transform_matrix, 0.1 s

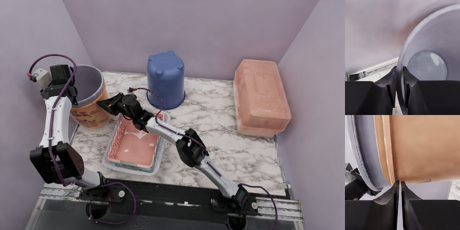R 362 352 221, 48 88 -5, -2 -5 -100, 3. L 319 520 267, 28 79 -55, 94 -34 -1, 12. Camera -137 -14 939, 54 3 -84, 8 -100 2
right matrix: 0.879 -0.025 0.477 0.362 -0.477 -0.045 0.878 0.352 0.000 -0.999 -0.052 0.221; gripper: 0.003
left matrix: 0.192 0.941 0.277 0.319 0.517 -0.337 0.787 0.520 0.834 -0.008 -0.552 0.267; gripper: 0.012

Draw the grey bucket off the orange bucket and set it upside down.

right matrix: 0.867 -0.020 0.499 0.365 -0.499 -0.030 0.866 0.328 -0.003 -0.999 -0.036 0.230; gripper: 0.022
left matrix: 0.196 0.941 0.275 0.320 0.518 -0.338 0.786 0.521 0.833 -0.011 -0.553 0.267; gripper: 0.000
